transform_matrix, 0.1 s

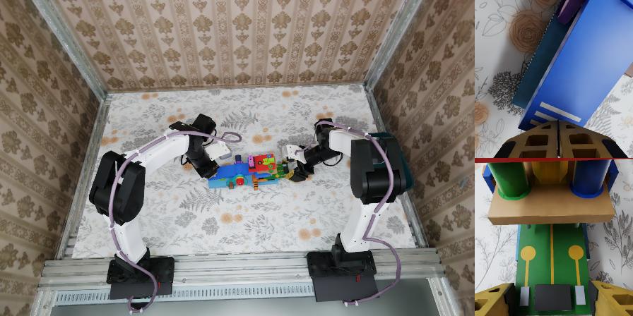R 316 -171 49, -2 72 -70, 100 3 0, 53. L 303 93 69, -1 -23 -97, -84 -53 14, 0. Camera -138 -9 939, 49 1 -87, -3 -100 -2
right matrix: -0.026 0.999 -0.021 0.316 0.695 0.033 0.718 -0.171 0.719 0.004 -0.695 0.049; gripper: 0.053
left matrix: 0.543 -0.840 -0.013 0.303 -0.818 -0.526 -0.232 0.093 0.188 0.136 -0.973 0.069; gripper: 0.000

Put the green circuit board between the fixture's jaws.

right matrix: -0.027 0.999 -0.022 0.316 0.695 0.035 0.718 -0.171 0.718 0.004 -0.696 0.049; gripper: 0.050
left matrix: 0.550 -0.833 -0.061 0.291 -0.829 -0.536 -0.163 0.105 0.103 0.140 -0.985 0.045
